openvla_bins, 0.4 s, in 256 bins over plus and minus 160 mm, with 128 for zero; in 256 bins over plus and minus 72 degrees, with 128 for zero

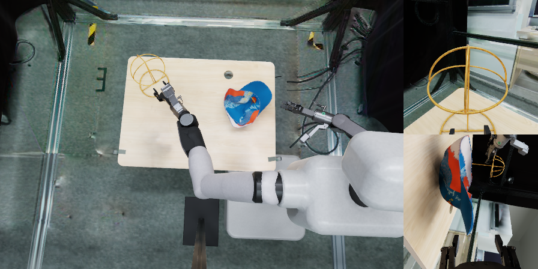R 391 -141 1240, -90 -38 22, -18 -16 -97, 58. L -201 -229 1269, -56 -68 47, 80 -59 11, 49. Camera 1330, 0 -20 -98

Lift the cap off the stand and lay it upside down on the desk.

135 130 123 128 128 128 216 143 147 122 128 128 128 181
